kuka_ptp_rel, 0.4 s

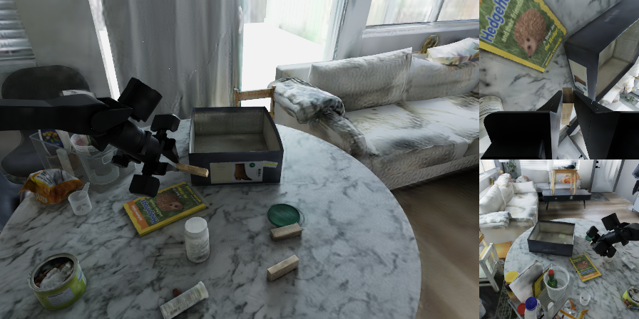R joints -6 114 94 -31 2 -111, 528 -65 155, 63 -10 -77, 76 28 59, 11. Camera 136 -510 565, 69 46 -56, 57 -82 2

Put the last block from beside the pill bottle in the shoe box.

PTP_REL {A1 2.43, A2 2.55, A3 6.78, A4 0.22, A5 -0.57, A6 17.15}
GRIP(0.0)
